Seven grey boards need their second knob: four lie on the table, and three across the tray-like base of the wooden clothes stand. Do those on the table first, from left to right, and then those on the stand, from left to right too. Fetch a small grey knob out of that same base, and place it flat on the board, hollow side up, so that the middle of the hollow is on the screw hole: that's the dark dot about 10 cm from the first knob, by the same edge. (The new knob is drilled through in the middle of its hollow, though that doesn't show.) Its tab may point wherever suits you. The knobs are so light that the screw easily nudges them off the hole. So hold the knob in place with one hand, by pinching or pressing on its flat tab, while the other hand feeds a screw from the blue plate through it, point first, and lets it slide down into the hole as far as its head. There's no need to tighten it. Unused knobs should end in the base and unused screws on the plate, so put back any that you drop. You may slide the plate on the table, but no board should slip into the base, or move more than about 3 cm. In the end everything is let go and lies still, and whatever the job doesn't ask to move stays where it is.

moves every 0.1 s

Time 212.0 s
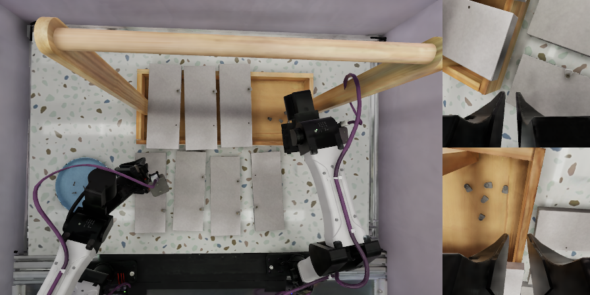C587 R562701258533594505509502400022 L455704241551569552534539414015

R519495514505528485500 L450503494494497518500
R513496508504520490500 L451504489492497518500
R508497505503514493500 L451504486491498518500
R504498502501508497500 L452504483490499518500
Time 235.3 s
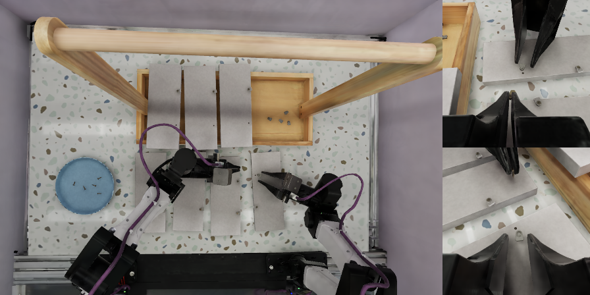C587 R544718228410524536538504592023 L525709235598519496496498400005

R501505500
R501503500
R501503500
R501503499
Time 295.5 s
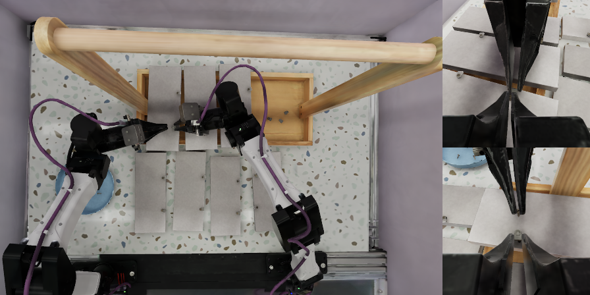C587 R478703266404524485485504599009 L472696265594517528529500404005

R506508501 L502512498496498501496
R506507501 L502511498496498501496
R506508501 L502510498497498501496
R506507501 L502510498497498501496
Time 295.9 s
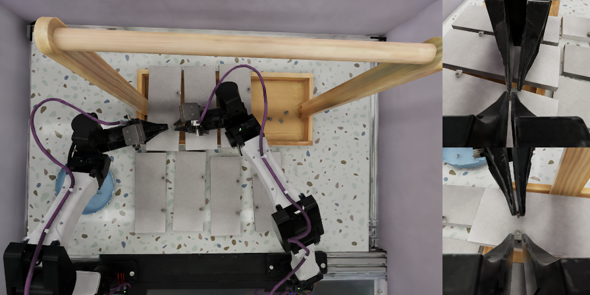C587 R478703266404524485485504599009 L472697266594517528529500404005

R506507501 L502509498497498501496
R506506501 L501509497497498501496
R504504502 L500507498
R502502501 L499504499
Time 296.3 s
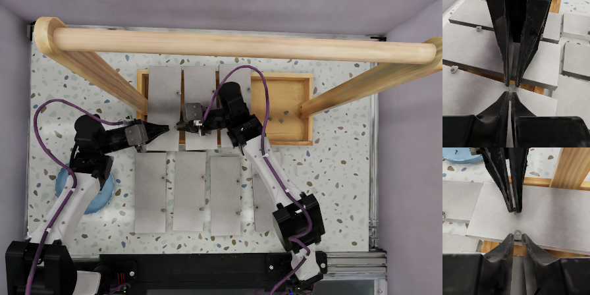C587 R480705267404525486486504599009 L473699265594519529531497405005

hold
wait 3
L502500500
L503500500
R499501499 L507500502
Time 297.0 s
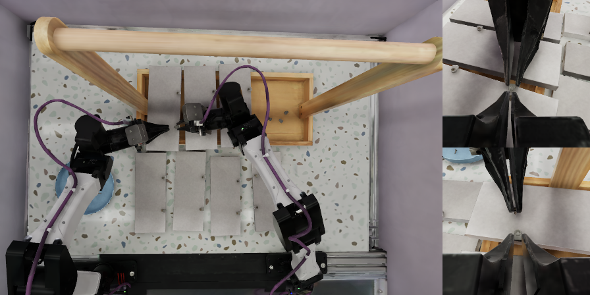C587 R480705267404525486486503599009 L473699265593519530531498405005

R499502499 L509501502
L509501503
R499502499 L508500504
L508498506
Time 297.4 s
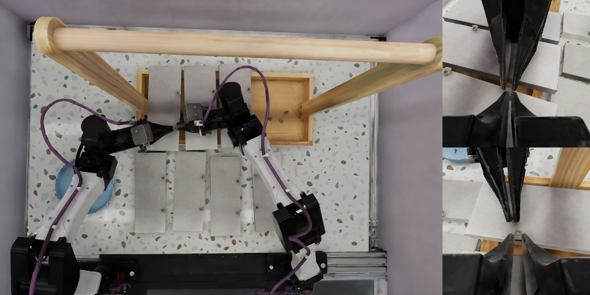C587 R480705267404525486486503599009 L476701265594520529530496405005

R499502500 L507496507
L506496507
L505495507
L504493508503500500496
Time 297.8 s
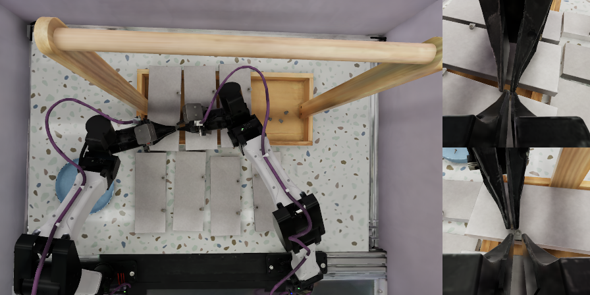C587 R480705267404525486486503599009 L477702264593521529531495405005

L503492508503500500496
L503491507503500500496
L502491507503500500496
L502491508503500499496
L502491508503500499496
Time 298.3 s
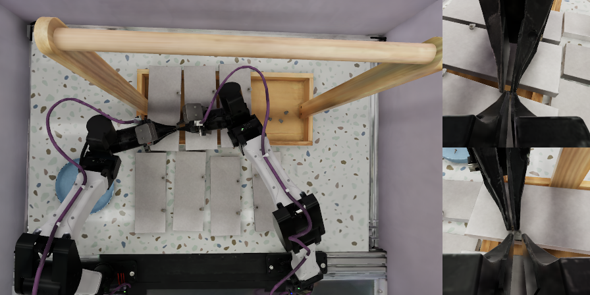C587 R480705267404525486486503599009 L478702265593520529531495405005

L502492507503500500496
L501492505503500500496
L500493504503500500496
R500502499 L498496503
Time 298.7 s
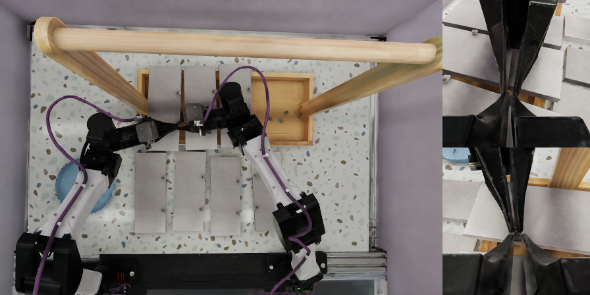C587 R480705267404524486486502599009 L479701266594520529530496405005

L498499501
L498500500
hold
hold
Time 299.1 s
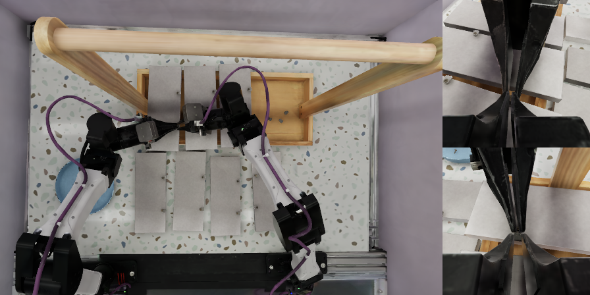C587 R480705267404525486486503599009 L479701266594520529530497405005

hold
hold
L498500499
L497500500
L497500499
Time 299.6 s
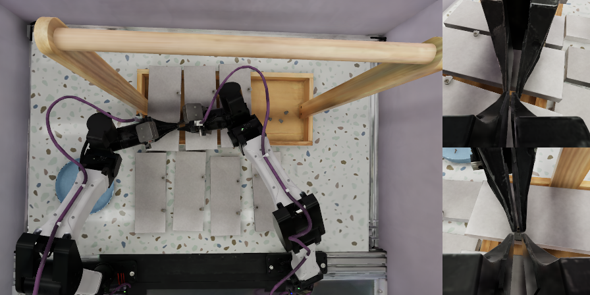C587 R480705267404525486486503599009 L478701267594520529530498405005

L497500499
L497501499
L498501499
L498502498
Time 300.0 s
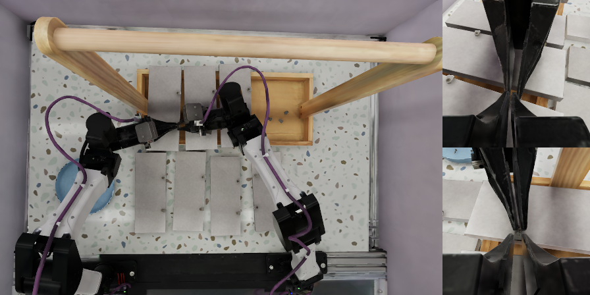C587 R480705267404525486486503599009 L478701267594520530531498405005

L499503498
L499504498
L500505497
L500505497
L500505497
L500505497
L500505497
L500505497
L500505497
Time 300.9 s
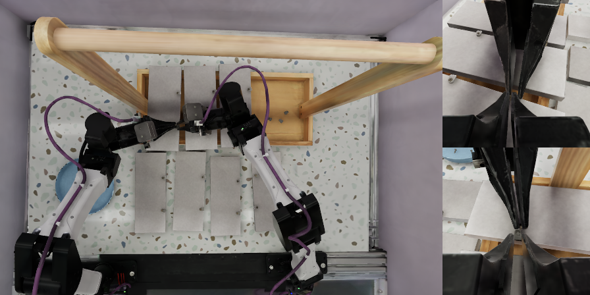C587 R480705267404525486486503599009 L478700267593519530531499405005

L500505496
L500505497
L500504497
L501502498
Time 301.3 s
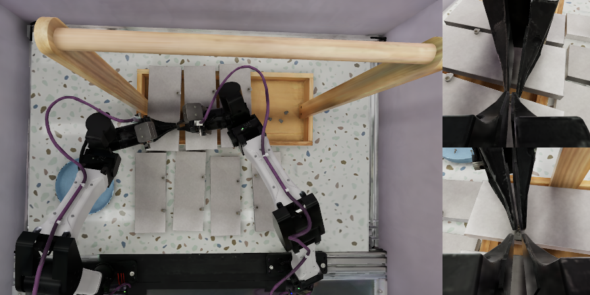C587 R480705267404525486486503599009 L478701267594519529530498405005

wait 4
L501500500
L503500499
L503501499
L503501500
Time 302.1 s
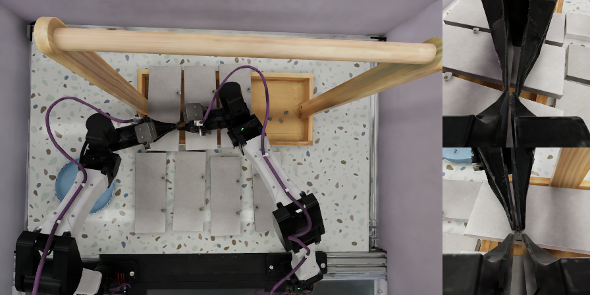C587 R480705267404525486486503599009 L478702266594519529530498405005

hold
hold
L502501501
hold
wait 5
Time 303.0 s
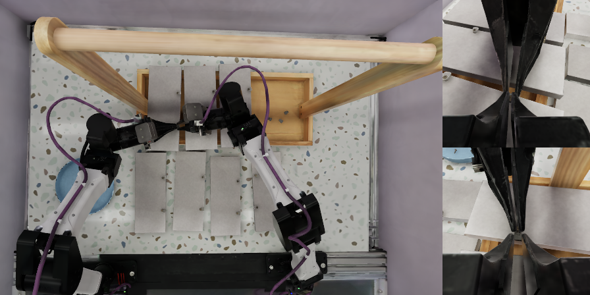C587 R480705267404525486486503599009 L478702266594519529530498405005

L501499501
L500499501
L500501501
L500502501
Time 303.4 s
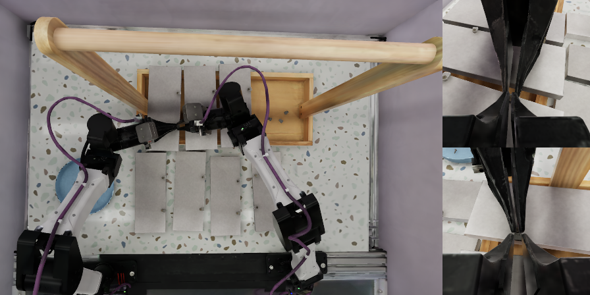C587 R480705267404525486486503599009 L478702266594519529530497405005

L500503500
L500504500
L500504500
L500505500
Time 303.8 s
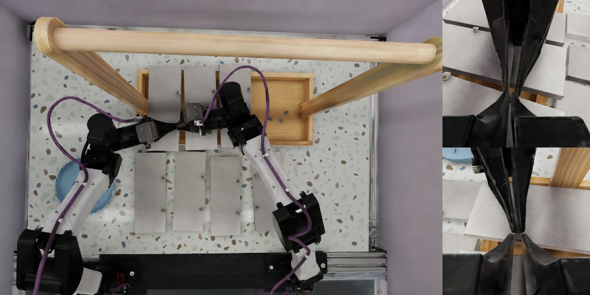C587 R480705267404525486486503599009 L478702266594519529530497405005

L500504500
L500504500
L500503499
L500502499
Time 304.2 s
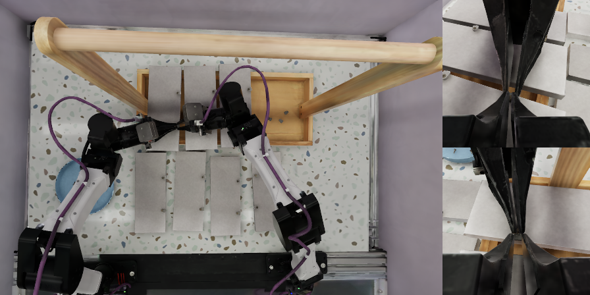C587 R480705267404525486486503599009 L478703267594519529530497405005

hold
hold
hold
hold
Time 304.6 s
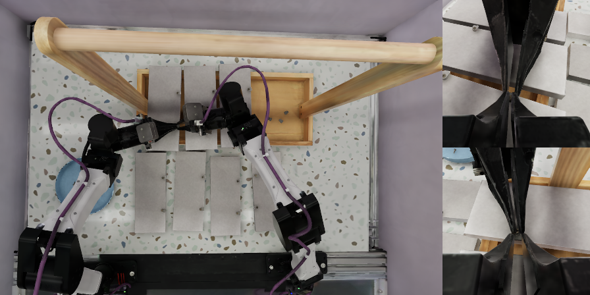C587 R480705267404525486486503599009 L478703266594519530531497405005

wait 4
L500500500
L500499500500500500514
L500500500500500500510
L500499500500500500509
L501499497
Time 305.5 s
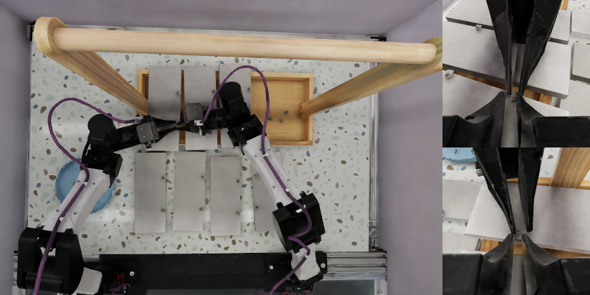C587 R480705267404525485486504599009 L478704267593520531532499405015

L501500497
L501500497
L501500497
L501500497
L501498497
L501496497
L498493497
L495490496
L492489495
L490488495
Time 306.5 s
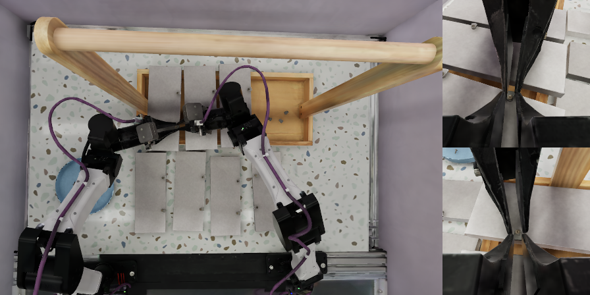C587 R480705267404524485486504599009 L478704266594520529530496405015

L487485497
L486482499
L485481499503499500500
L485481499504499500500
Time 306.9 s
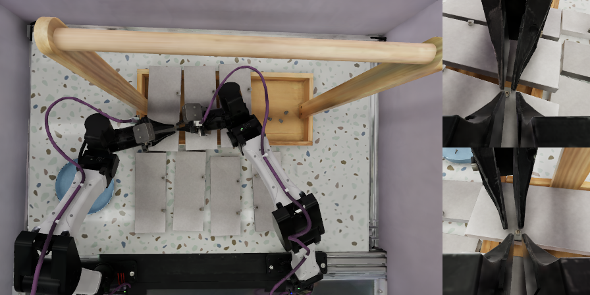C587 R479705266404524485486503599009 L476703264594520527529494405015

L488483501504498500500
L490485502504498500500
L492486503505498500500
L493486504505498500500
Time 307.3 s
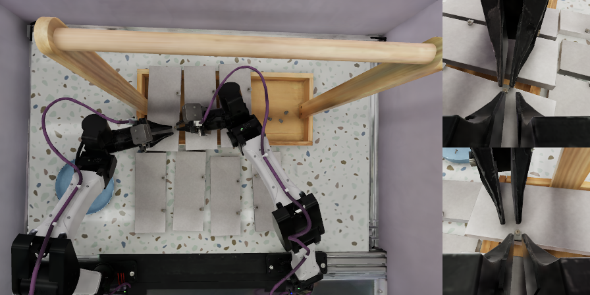C587 R479705266404525485486503599009 L475703263594520527529493404015

L493486504505498500500
L493485505505498500500
L493486505505498501500
L495490504504498501500
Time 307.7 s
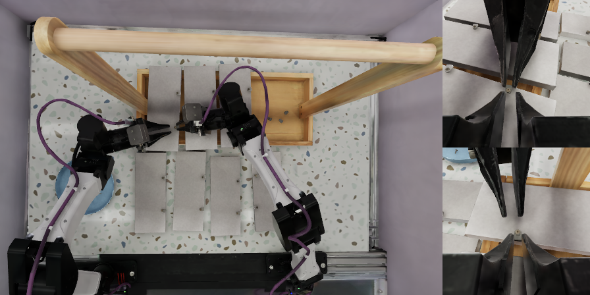C587 R479705266404525485486503599009 L473700264594519529530496405015

L498496502
L500502502
L500504501
L500504501
L500504501
L500504501
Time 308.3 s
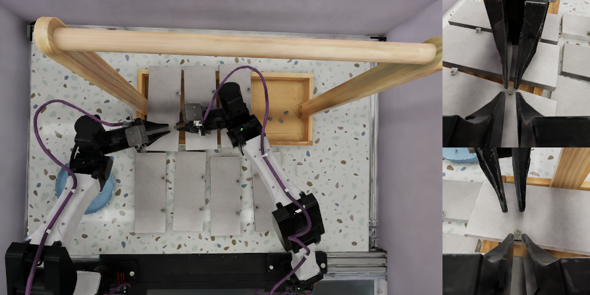C587 R479705266404525485486503599009 L473698264594519529530498405015

L500504501
L500503501
L500503501
L500503500
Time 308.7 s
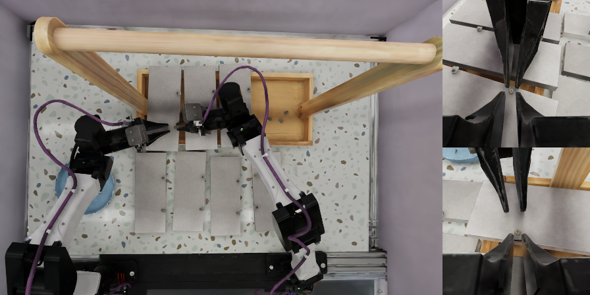C587 R479705266404525485486503599009 L473699265593519530531498405015

L500502500
R500500500500501500514 L500502500
R500500500500501500514 L500502500
R500500500500501500512
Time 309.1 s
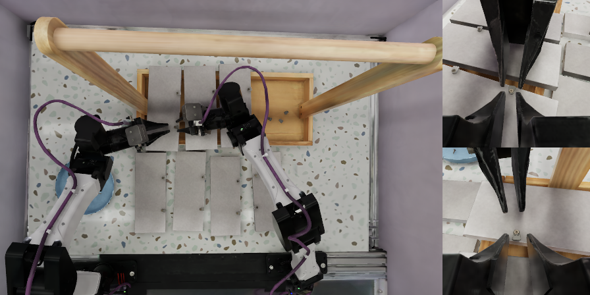C587 R479705267404525486486502599022 L473699265593519530531498405015

hold
R501500497
R501501497
R501501497
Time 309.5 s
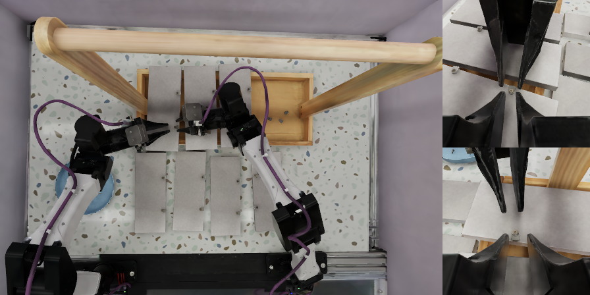C587 R479705267404524487487502599022 L473699265593519530531498405015

R501499497
R501499497 L500501500
R502496497 L500498500
R503493497 L500496500
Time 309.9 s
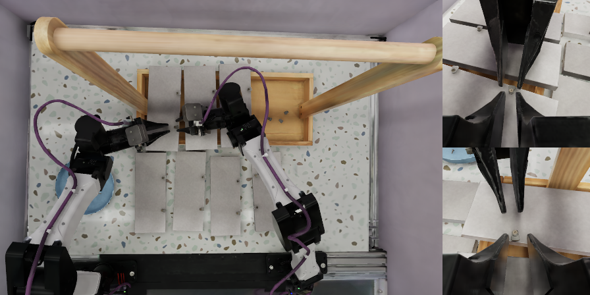C587 R479705267404524487487501599022 L473699265593520530531498405015

R505487497 L498491499
R507480498 L497485499
R509474499 L495478499
R511467501499501499500 L493470500
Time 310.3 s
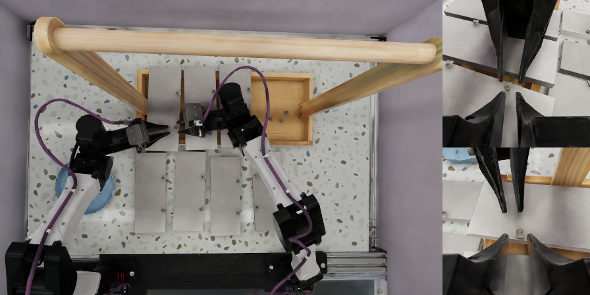C587 R480705266404526486487507599022 L472701263593522529531493405015

R514461507499505497500 L490462500502499499500
R515456512499509496500 L488456501502497499500
R517455518498515493500 L485456501498494499500
R519458520495520491500 L483460500494491499500
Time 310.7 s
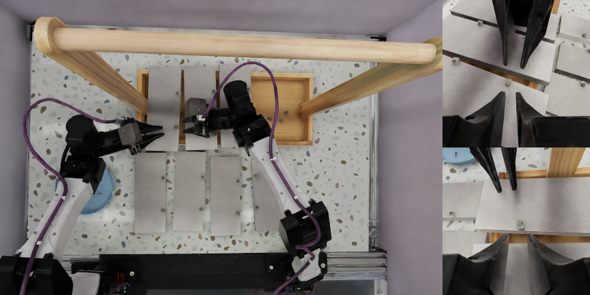C587 R485701267405531492496514599022 L469695263592523532535490407015

R522465523490527487500 L479469499486487499500
R526471526487532485500 L477477499481483499500
R530476527485537484500 L474483498476479498500
R533477527484540484500 L472486497473475498500
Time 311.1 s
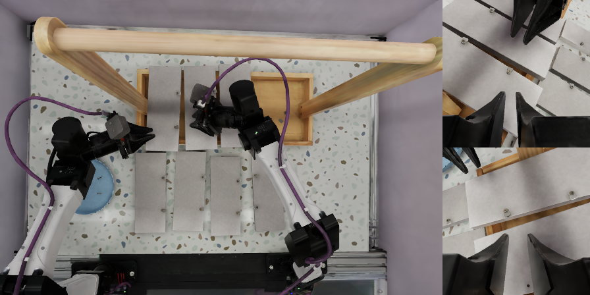C587 R492699271412547511526527593022 L462693261587530540548472417015

R537477527485543485500 L470489494471473498500
R540476526486544486500 L469493491470472498500
R543476525488545487500 L469497487469471498500
R545476524489546488500 L469502485468470497500
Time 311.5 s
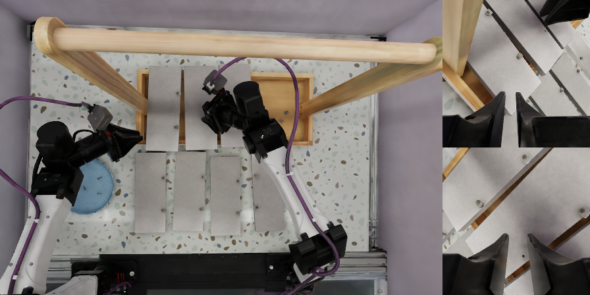C587 R502699275431565532564534569022 L453693259575543550566452443015

R547476523491548489500 L470504482468469497500
R549476521493548490500 L470506480468468497500
R551475519495549490500 L470506478469468497500
R554475518497550490500 L469505477470467497500
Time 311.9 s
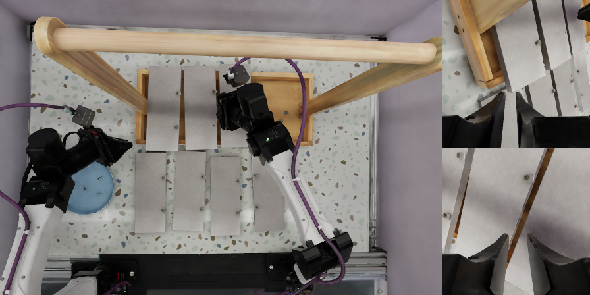C587 R514700277457578546590531531022 L445696254560558554577438481015

R556475517500550490500 L469506475471466497500
R558475516502550489500 L469507474472466498500
R560476514505550488500 L470507472472465498500
R562476512507551487500 L470508472472465499500
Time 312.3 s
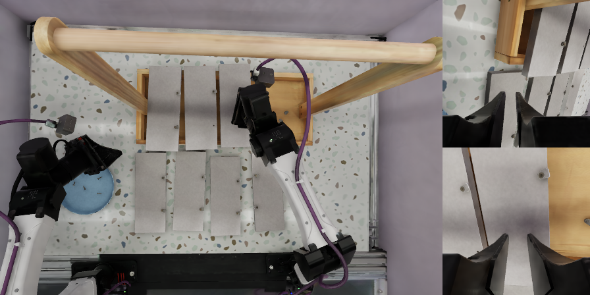C587 R528701278491584553598519488022 L437699246544573552575438523015

R564477510509550486500 L470509470473464499500
R565477508511550484500 L470510468473464500500
R567478507514549482500 L471511464473464501500
R568481506516548479500 L471511463474464502500
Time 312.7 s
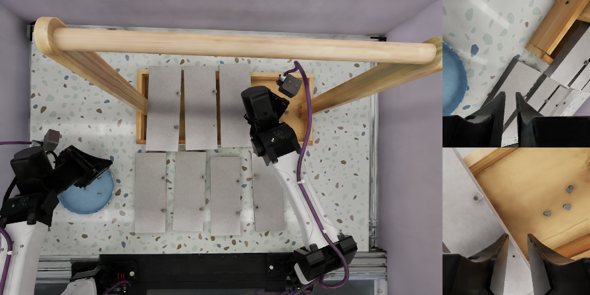C587 R543700278526580554585507448022 L429703238529586543562450560015

R566487504516545477500 L471512461474464503500
R564492503515542476500 L471512459474463504500
R557498503514535477500 L472513458473464505500
R551501501512530477500 L473514456473465506500
